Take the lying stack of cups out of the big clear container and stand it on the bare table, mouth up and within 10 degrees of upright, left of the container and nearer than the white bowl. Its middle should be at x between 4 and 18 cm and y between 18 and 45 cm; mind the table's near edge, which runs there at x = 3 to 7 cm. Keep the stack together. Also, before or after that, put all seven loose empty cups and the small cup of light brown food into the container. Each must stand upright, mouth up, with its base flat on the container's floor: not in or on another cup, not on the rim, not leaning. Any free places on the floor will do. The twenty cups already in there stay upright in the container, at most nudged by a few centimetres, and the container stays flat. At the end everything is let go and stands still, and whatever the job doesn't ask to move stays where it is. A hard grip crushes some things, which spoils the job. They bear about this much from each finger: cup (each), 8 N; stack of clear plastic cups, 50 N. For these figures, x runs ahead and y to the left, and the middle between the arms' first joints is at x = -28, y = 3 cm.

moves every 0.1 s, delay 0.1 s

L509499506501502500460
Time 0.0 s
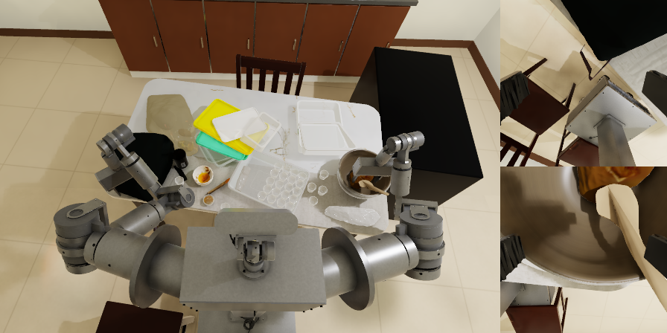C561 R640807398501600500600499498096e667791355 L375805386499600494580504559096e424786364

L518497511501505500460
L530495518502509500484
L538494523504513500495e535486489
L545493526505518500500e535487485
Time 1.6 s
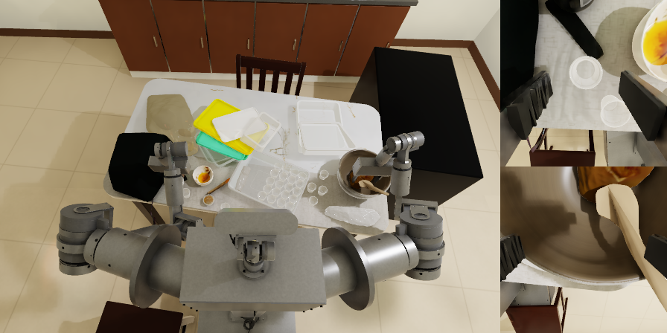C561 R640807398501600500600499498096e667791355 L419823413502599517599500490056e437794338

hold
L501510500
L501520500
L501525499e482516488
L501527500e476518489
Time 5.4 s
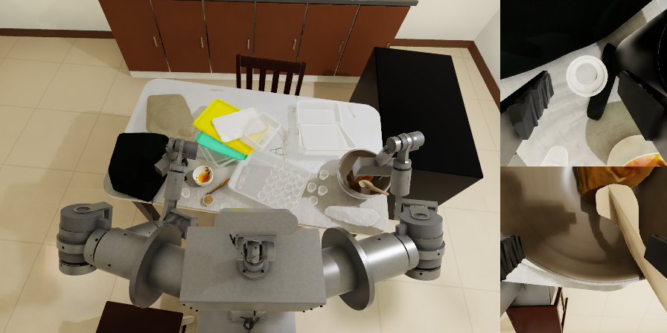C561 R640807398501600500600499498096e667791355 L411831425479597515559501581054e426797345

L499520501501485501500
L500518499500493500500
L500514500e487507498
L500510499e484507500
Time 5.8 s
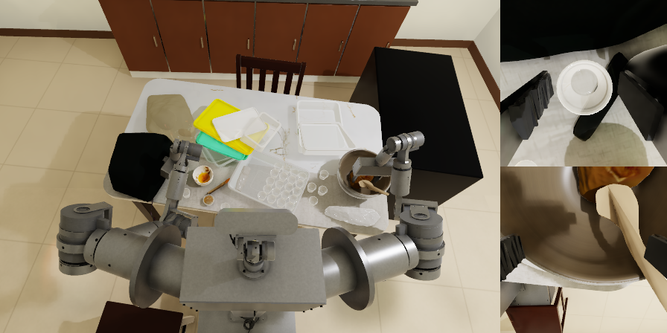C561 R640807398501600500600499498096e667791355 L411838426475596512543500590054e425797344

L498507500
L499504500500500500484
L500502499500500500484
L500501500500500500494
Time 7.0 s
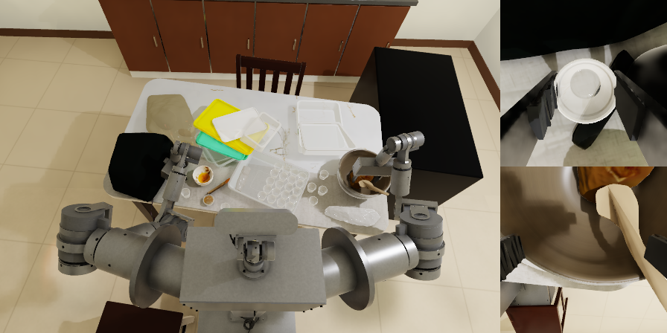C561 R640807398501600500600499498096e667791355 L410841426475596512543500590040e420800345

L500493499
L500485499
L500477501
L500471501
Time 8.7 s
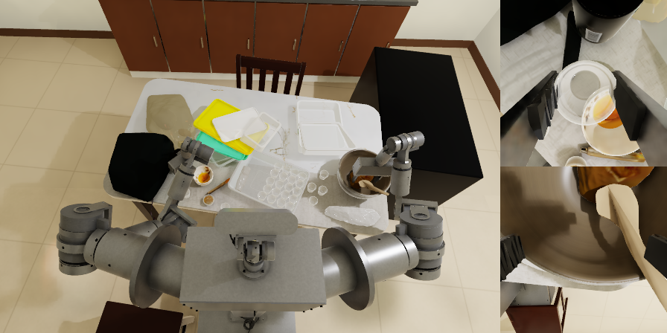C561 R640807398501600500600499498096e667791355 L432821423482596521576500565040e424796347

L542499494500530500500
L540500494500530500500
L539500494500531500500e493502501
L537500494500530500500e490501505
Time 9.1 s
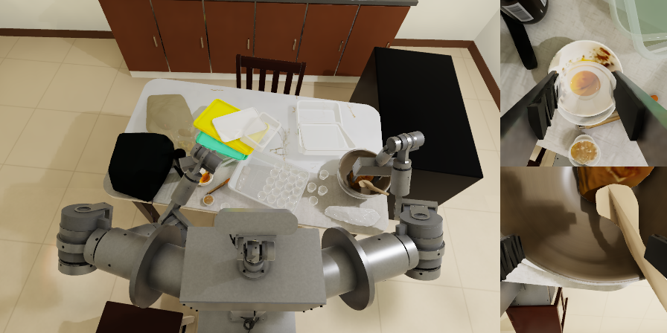C561 R640807398501600500600499498096e667791355 L451820420494596527598500522040e425796345

L535500494501529501500
L536500494501530500500
L537500494500531500500
L537500495500530500500
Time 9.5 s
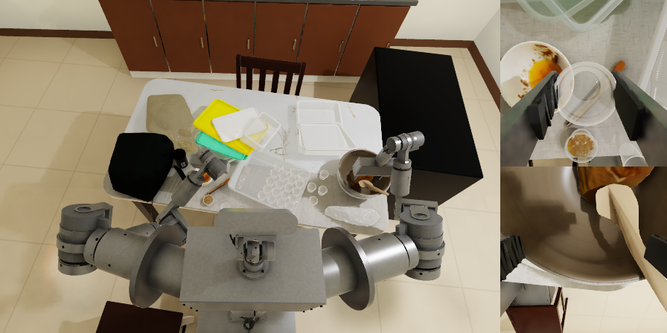C561 R640807398501600500600499498096e667791355 L468820417507596527597500474040e423796348

L536500495500530500500e496492516
L537499494500530501500e496490518
L537499495501529501500
L539499495500530500500
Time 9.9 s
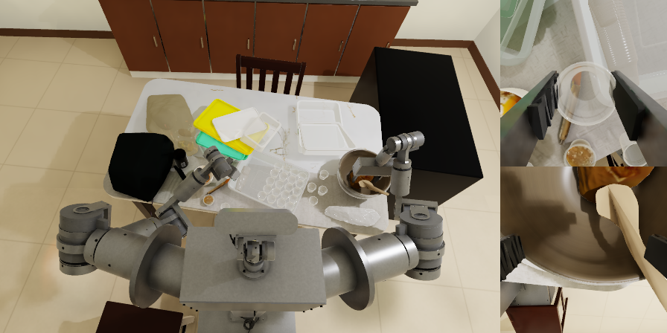C561 R640807398501600500600499498096e667791355 L484820414518596521574500433040e423792354

L541499494500530500500
L545499494500530500500
L549499493500530500500
L545499493500524500500
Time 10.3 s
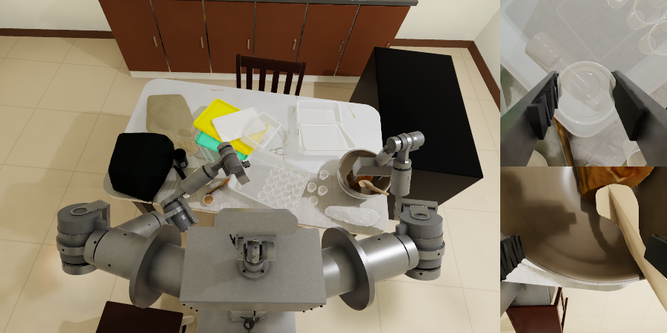C561 R640807398501600500600499498096e667791355 L504820411526596510535500406040e428784360

L540499494500519500500e517473515
L530498496501514500500e511478514
L520499499501508501500
L510500499500504500500
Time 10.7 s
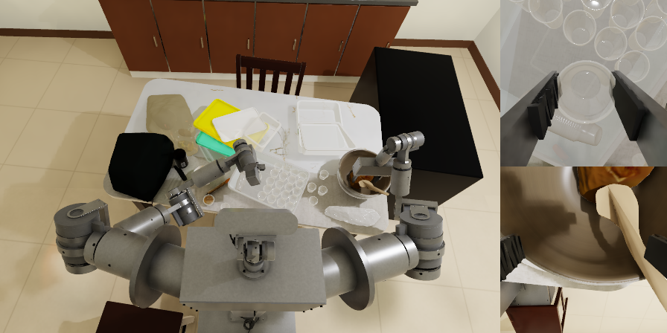C561 R640807398501600500600499498096e667791355 L519820408528596503509500400040e435775365

L502499499
hold
hold
hold
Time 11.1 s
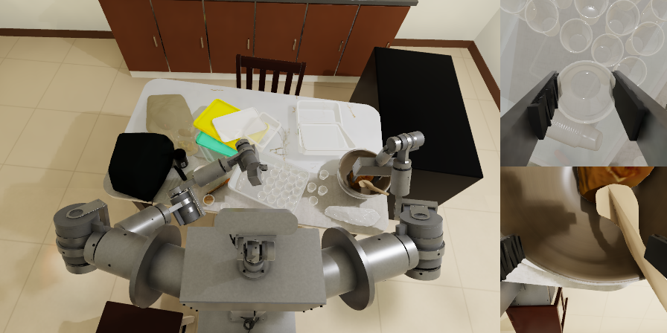C561 R640807398501600500600499498096e667791355 L521820408528596502507500400040e436774365

L499511499
L499523498
L498528498
L498528498
L499525499e493504501
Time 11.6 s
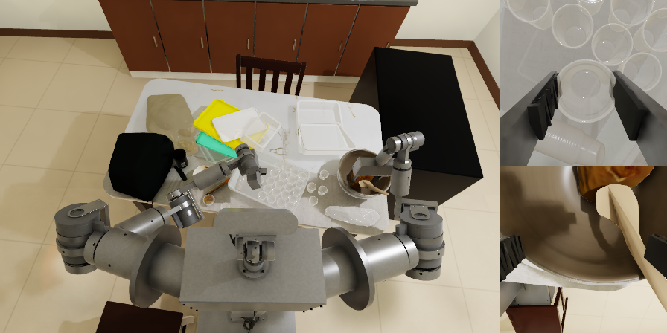C561 R640807398501600500600499498096e667791355 L521829408528596502507500400040e435777363

L499521499e493501504
L498515501
L499512500
L500509499
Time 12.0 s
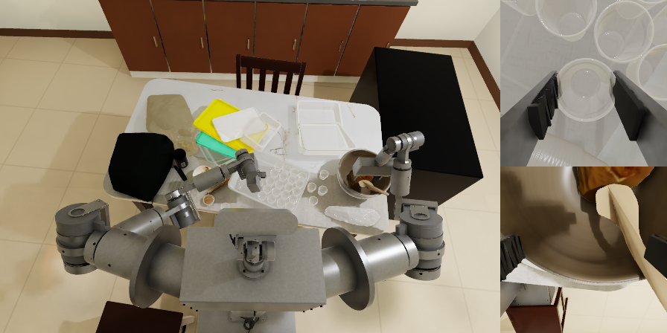C561 R640807398501600500600499498096e667791355 L520837407528596502507500400040e432778363

L500506500
L500503500500500501508e496497506
L500502500500500500508e495496508
L499501502
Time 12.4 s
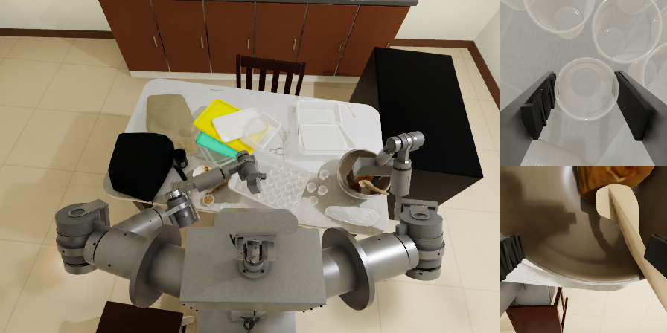C561 R640807398501600500600499498096e667791355 L521840407528596502507500400046e432778364

L499500500
hold
hold
hold
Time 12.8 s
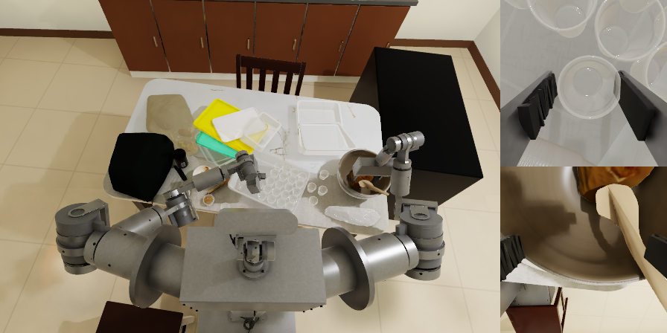C561 R640807398501600500600499498096e667791355 L520840407528596502507500400047e431778365

L500487500
L500474500
L487465499500494500500
L474461497500489500500
L457478495501480499500
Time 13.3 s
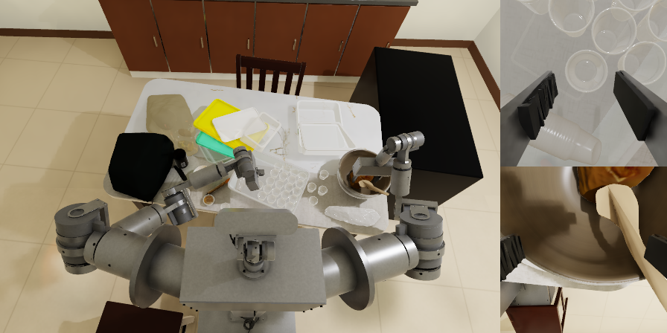C561 R640807398501600500600499498096e667791355 L515826406527596504516500401047e426781365

L442496494502472499500
L442504492501470499500
L446503492500469499500
L449503492500469499500
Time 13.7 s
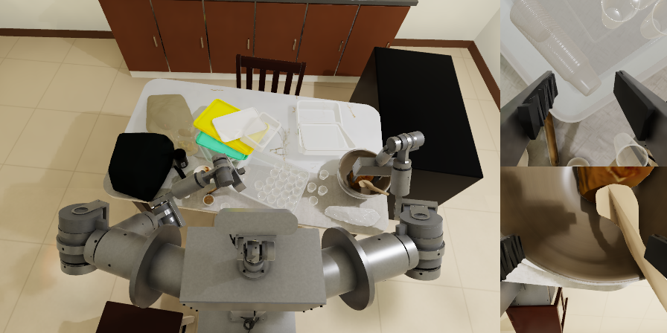C561 R640807398501600500600499498096e667791355 L493825405524596517554501416047e414792359

L451503493501469499500
L453503493501469500500e491521468
L453503493500469500500e495518467
L452503491500469499500
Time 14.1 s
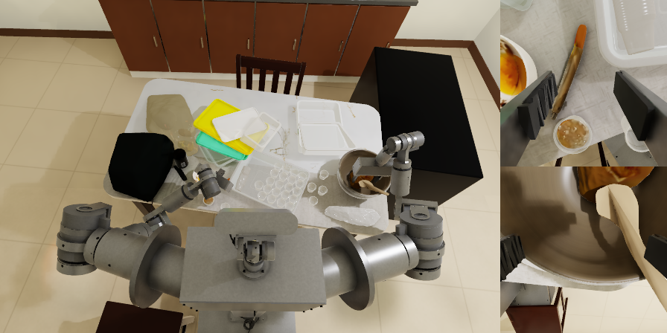C561 R640807398501600500600499498096e667791355 L471825402513595528587502451047e407801348

L452503492501469499500
L448503492501469499507
L444503491501470499507
L449503492501476499500e495510473
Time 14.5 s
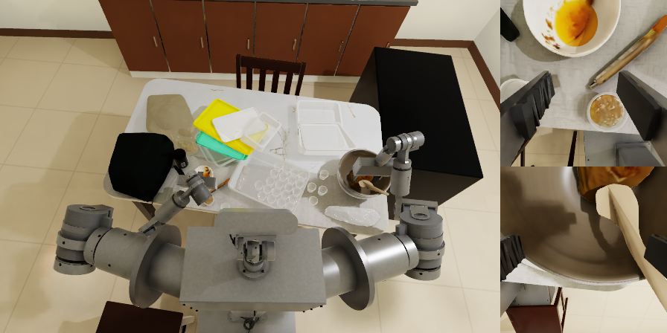C561 R640807398501600500600499498096e667791355 L448826399500595532600501498053e403807337

L457503494500482499500e498508476
L469502494499488500500
L478501496500493500500
L488501498500497500500
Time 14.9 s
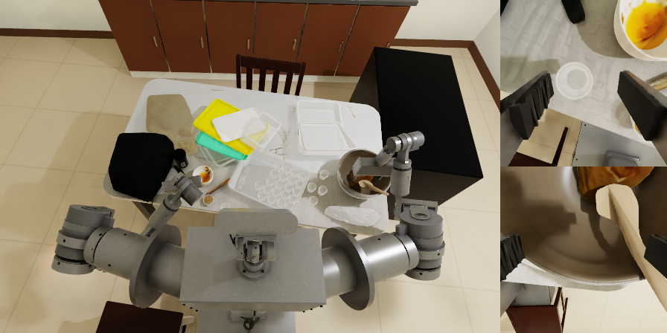C561 R640807398501600500600499498096e667791355 L431827397492595532597500523054e400810329

L496500499
L500500500
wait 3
L499510502
L499520503
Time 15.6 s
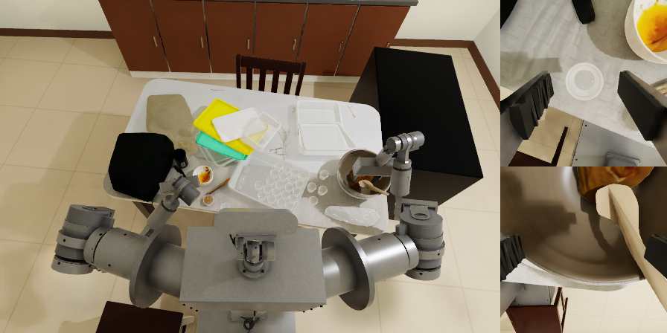C561 R640807398501600500600499498096e667791355 L429828397492595531597500524054e398810328

L499522501
L499522500
L499518499e499503484
L499514499e503502486
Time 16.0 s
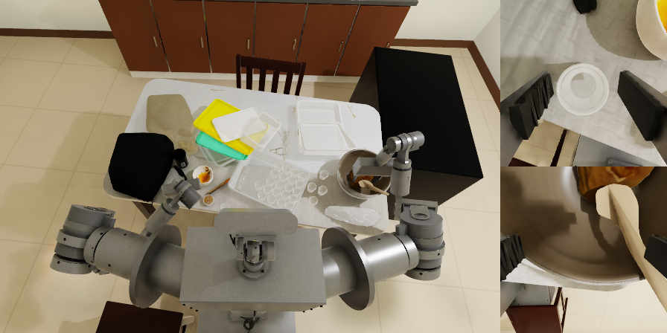C561 R640807398501600500600499498096e667791355 L429837398492595532597500524054e395812324

L500511499
L499507499
L499504500500499500484
L500501500500499500484
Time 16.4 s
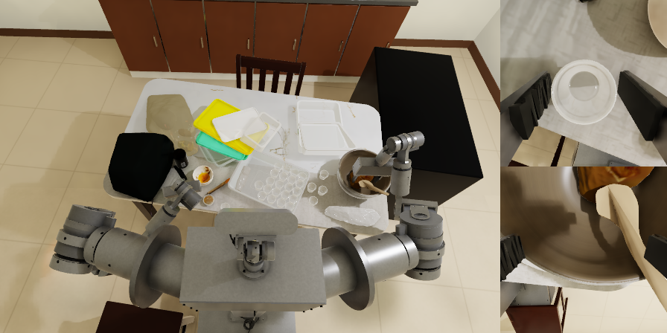C561 R640807398501600500600499498096e667791355 L429841398492595531597500525049e395812320

L500500500500500500495
hold
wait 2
L500493500
L500485500
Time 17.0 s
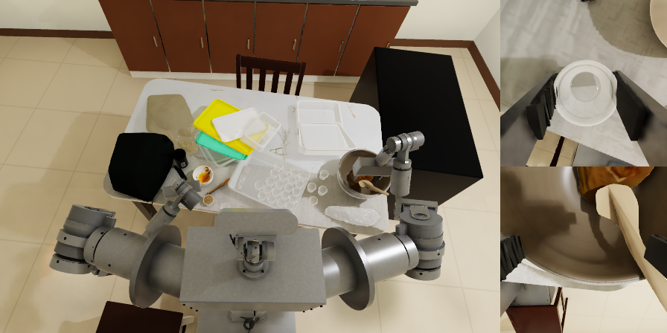C561 R640807398501600500600499498096e667791355 L429841398491595531597500525041e396812320

L501477500
L501471501e518496509
L501474501e519495508
L502479501
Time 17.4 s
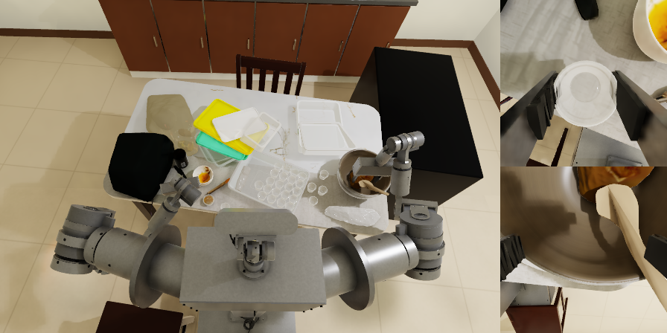C561 R640807398501600500600499498096e667791355 L429831397491595531597501525041e401811324

L501489501
L500497501
hold
hold
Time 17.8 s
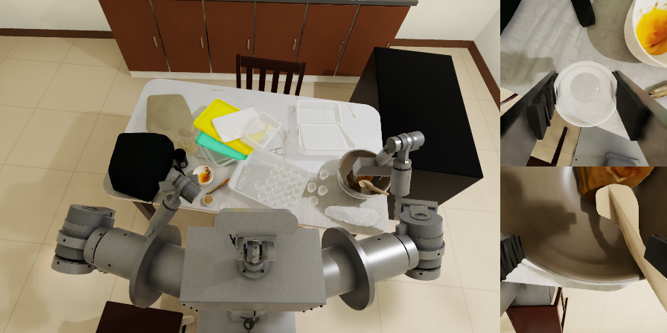C561 R640807398501600500600499498096e667791355 L429827398492595531597500525041e404810327

hold
L511496503500502500500
L521492505500503500500
L535488509501506500500
L547485513501510500500
L555488515500513500500
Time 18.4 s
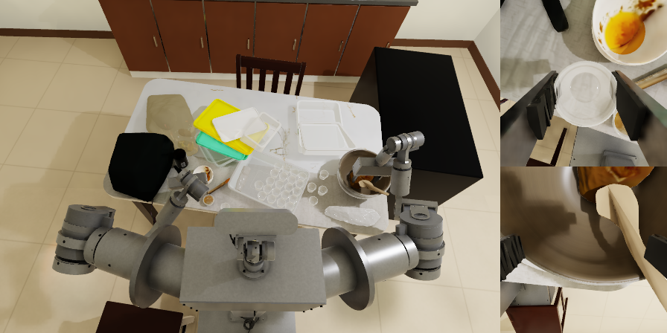C561 R640807398501600500600499498096e667791355 L443822401495594533599501515041e412806332

L561493516500515500500
L561496516500517500500
L562498516500518500500
L561499516500518500500
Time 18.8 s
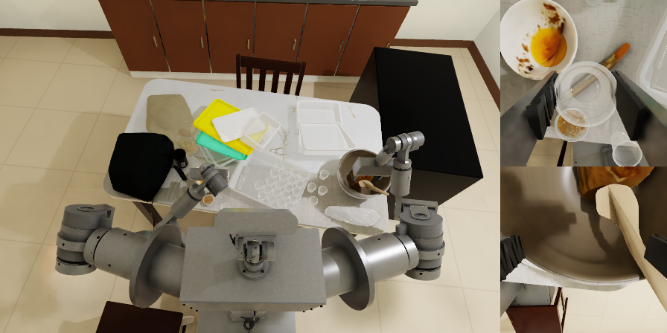C561 R640807398501600500600499498096e667791355 L467820407502594533600500493041e422800339

L561499516500518500500
L562498516500517500500
L561498516500517500500e518472529
L559498516500516500500e518468530
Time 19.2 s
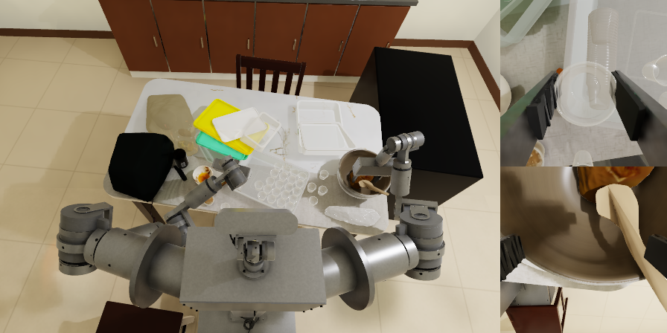C561 R640807398501600500600499498096e667791355 L499821414513595530593499462040e434788349

L556498517501513501500
L550504513501510500500
L539508510500507500500
L520514505500504501500e505485511
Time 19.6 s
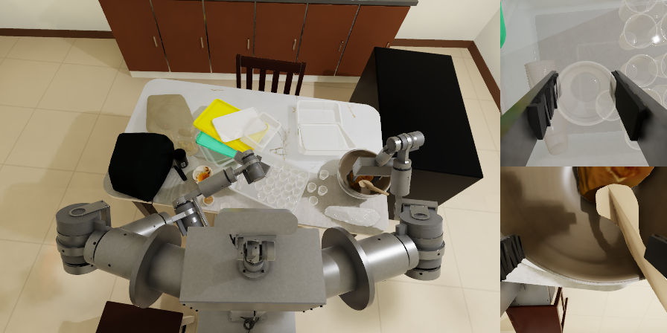C561 R640807398501600500600499498096e667791355 L518822420517594528586500449040e441777356

L504517501e493499509
L498511502
L499503500
hold
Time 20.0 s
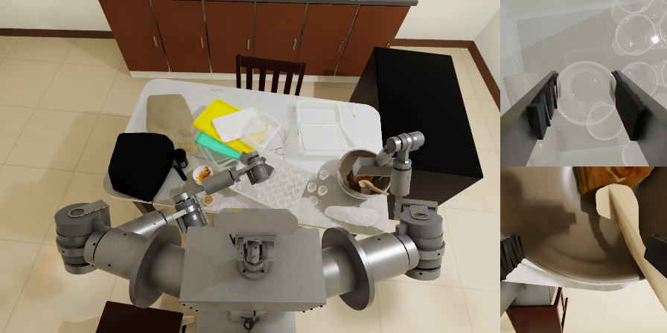C561 R640807398501600500600499498096e667791355 L522827420517594528585501447040e442774359

hold
L501510500
L501520500
L500521500
L500519500e494502504
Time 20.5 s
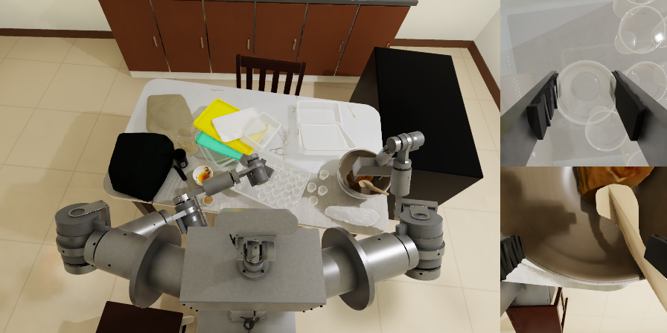C561 R640807398501600500600499498096e667791355 L522832421517594528585501447040e442775358

L500515499e493500506
L498512501
L499509501
L500506500
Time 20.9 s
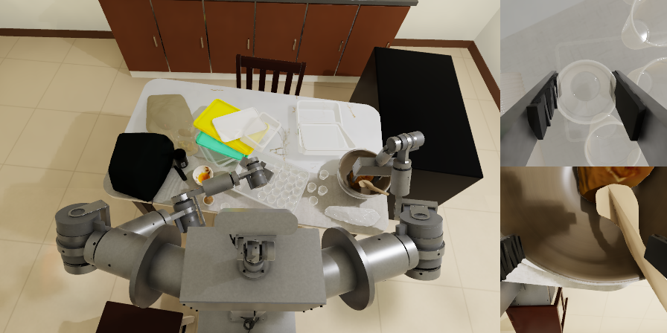C561 R640807398501600500600499498096e667791355 L522839421517594528585501447040e440776359

L500503500499500500507
L500502500500500500507e495497508
Le494498508
hold
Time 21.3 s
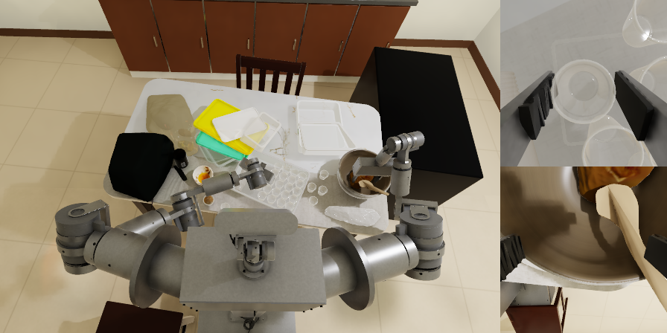C561 R640807398501600500600499498096e667791355 L522840420517594528585500447047e439775360

hold
hold
hold
hold
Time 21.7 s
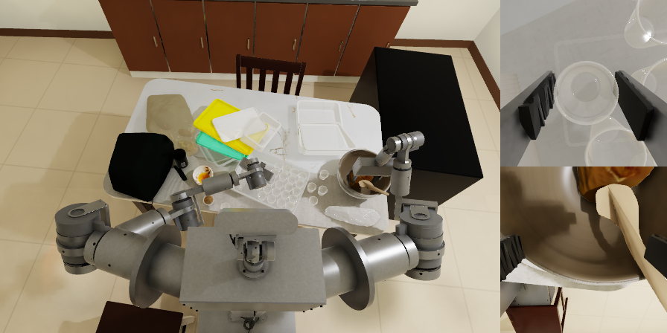C561 R640807398501600500600499498096e667791355 L522840421517594528585501447047e439775361

hold
hold
L500487500
L500474500
L492466491
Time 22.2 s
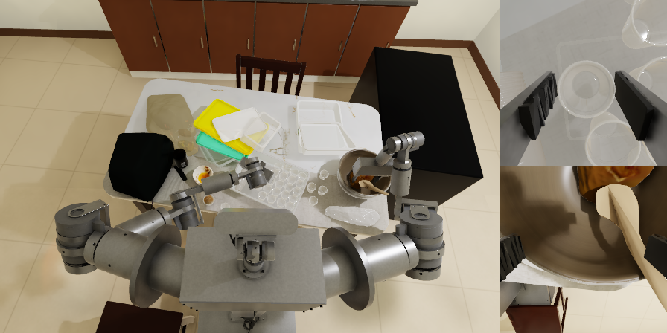C561 R640807398501600500600499498096e667791355 L522836420517595528585501447047e438775361

L483461482499499500500
L470479470e471521502
L461498460499500500500e463534493
L456505456498500501500
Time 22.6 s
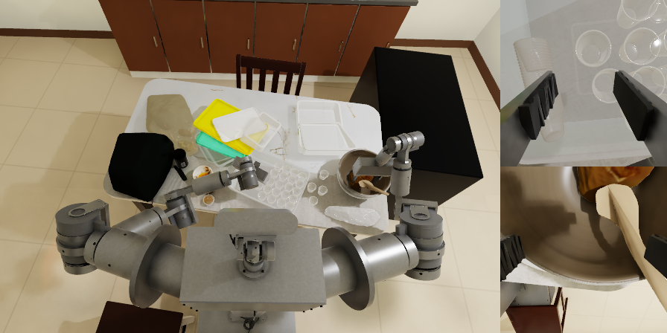C561 R640807398501600500600499498096e667791355 L512824410516595527585501448047e430781362

L457505455498499501500
L457506454498499501508
L458506456498499500508
L464505463
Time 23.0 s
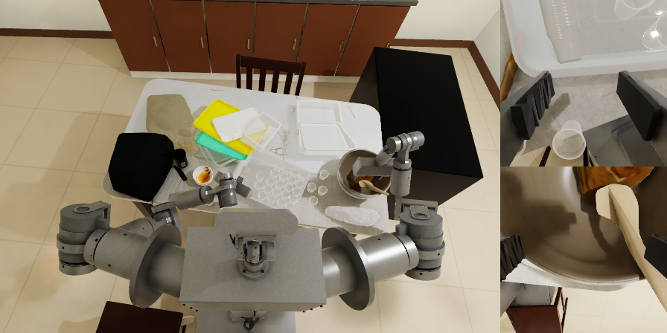C561 R640807398501600500600499498096e667791355 L492826391514596525586500449054e416794354

L470504469
L478503476499500501500e490515477
L485503484e496511480
L493501491
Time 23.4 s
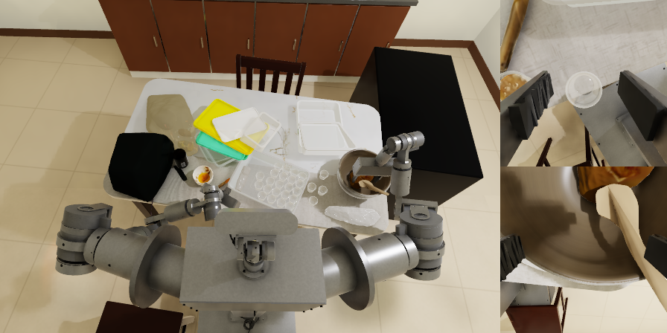C561 R640807398501600500600499498096e667791355 L480827379514596524586501449055e408802345

L498500498
L500500500
hold
L500510500
L501521500
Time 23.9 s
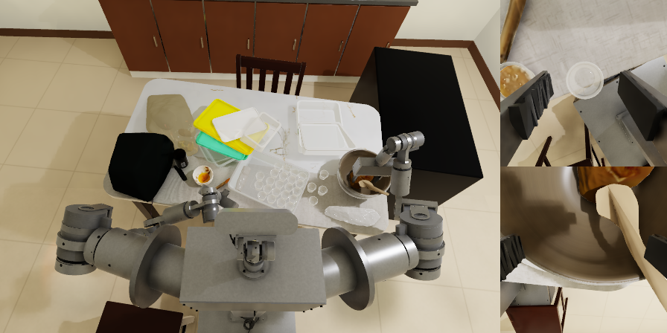C561 R640807398501600500600499498096e667791355 L479828378514596524586500449055e407803343

L500523500
L499521501
L499517500e496505489
L499513500e498505488
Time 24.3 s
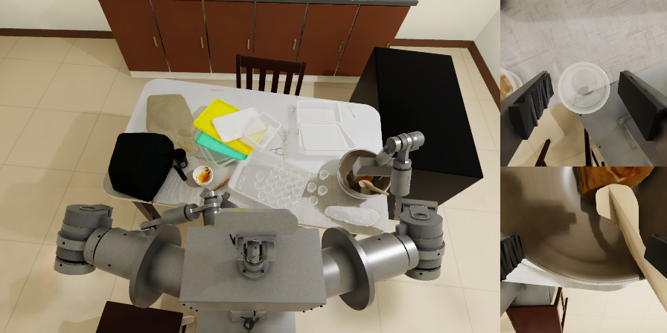C561 R640807398501600500600499498096e667791355 L480837378514596524586500449055e403805341

L500510499
L500508500
L500504500500500500484
L500501500500500500484
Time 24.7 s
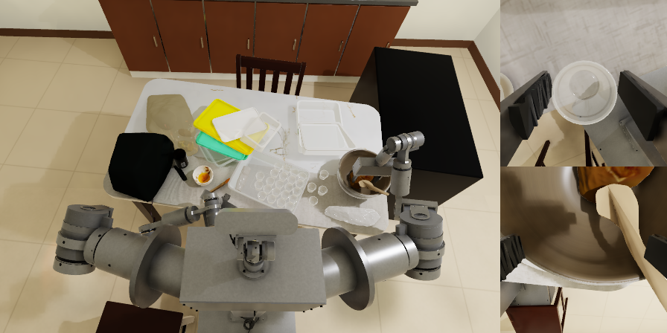C561 R640807398501600500600499498096e667791355 L480841378514596524586500449049e403806338

L500500500500500500494
hold
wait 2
L500493500
L500485500
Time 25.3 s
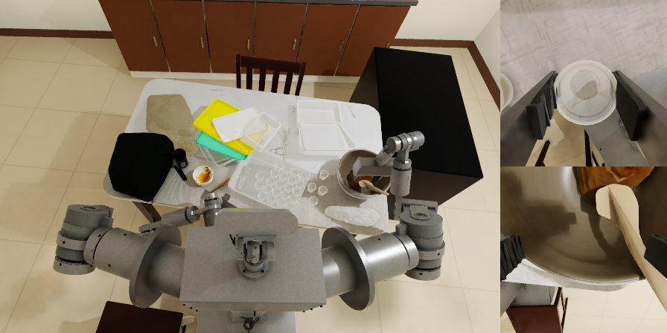C561 R640807398501600500600499498096e667791355 L479840378513596524586501449041e403806338

L501477500
L501472500
L501474501e517496499
L502479501e516497497
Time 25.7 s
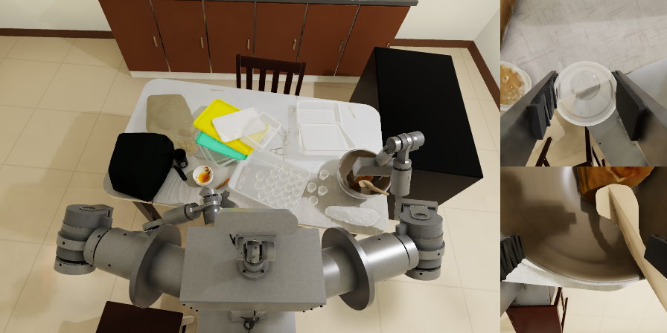C561 R640807398501600500600499498096e667791355 L479831378513596524586501449041e407804340

L502489499
L501497500
hold
hold
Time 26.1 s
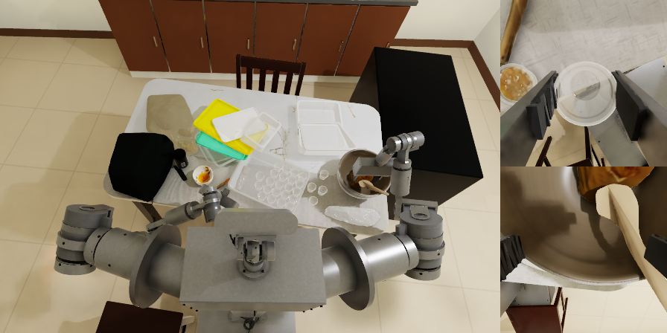C561 R640807398501600500600499498096e667791355 L479827378514596524586500449041e412803340

L508495506
L517491512
L529487521
L538484528500501500500
L545488533
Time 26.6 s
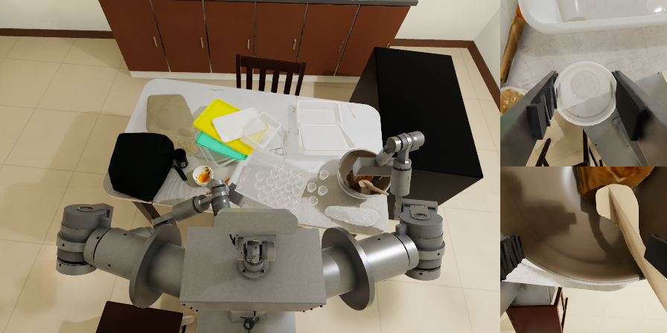C561 R640807398501600500600499498096e667791355 L489823385514596523586500449041e419798345

L549493536500501500500
L540501529
L532508524
L517515513e503490511
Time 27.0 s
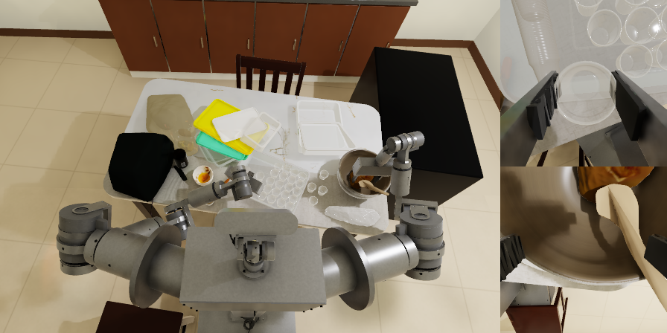C561 R640807398501600500600499498096e667791355 L508822398514596523585500448041e431787353

L503518503e492500507
L498511502
L499503500
hold
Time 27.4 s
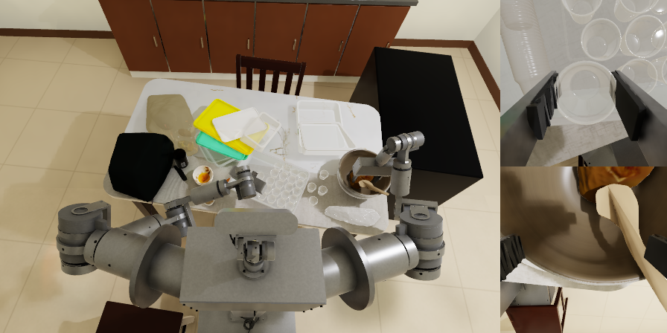C561 R640807398501600500600499498096e667791355 L511827400514596523585500448041e431785356

hold
L500510500
L501520500
L500522500
L499520500500499500500
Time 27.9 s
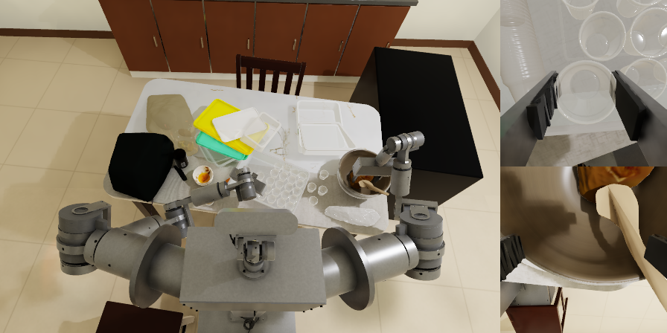C561 R640807398501600500600499498096e667791355 L511834400514596523585500448041e430787355

L499516500
L499513499e493500505
L500508500e493498508
L499505502
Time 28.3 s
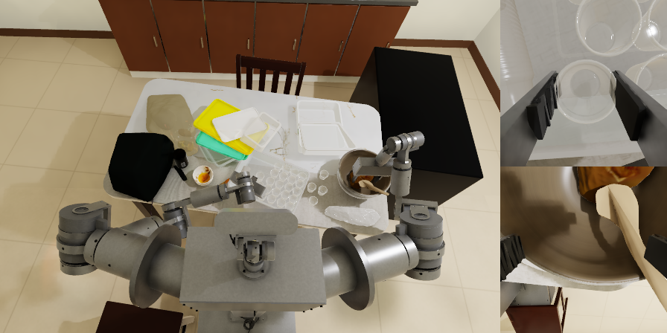C561 R640807398501600500600499498096e667791355 L511839400514596523586500448040e428788355

L499503500500500500507
L500502500500500500507
hold
Le498498504
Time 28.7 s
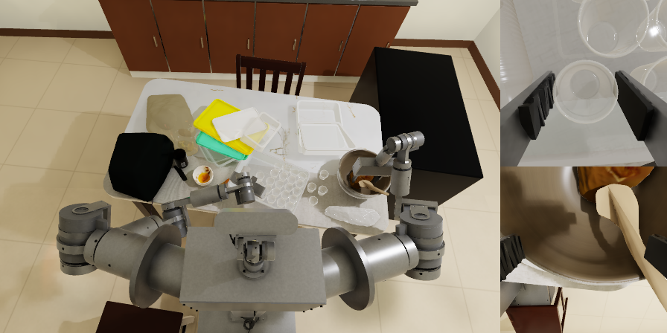C561 R640807398501600500600499498096e667791355 L511840400514596523586500448047e427788355

Le498498505
hold
hold
hold
